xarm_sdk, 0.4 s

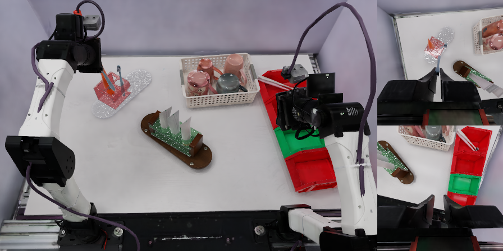R 252 -272 270, 63 16 -76, 26 -97 1, 24. L 451 280 273, 68 -7 -73, -7 -100 3, 11. Camera -173 2 946, 52 -1 -86, -1 -100 0
right.set_servo_cartesian([251.8, -272.2, 270.2, 179.6, -40.5, 15.3])
right.set_gripper_position(221)
left.set_servo_cartesian([451.3, 280.2, 272.6, 177.6, -43.5, -2.5])
left.set_gripper_position(101)

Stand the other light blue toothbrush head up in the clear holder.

right.set_servo_cartesian([251.8, -272.1, 270.2, 179.6, -40.5, 15.3])
right.set_gripper_position(214)
left.set_servo_cartesian([457.1, 289.2, 271.9, 180.3, -43.8, -3.0])
left.set_gripper_position(0)
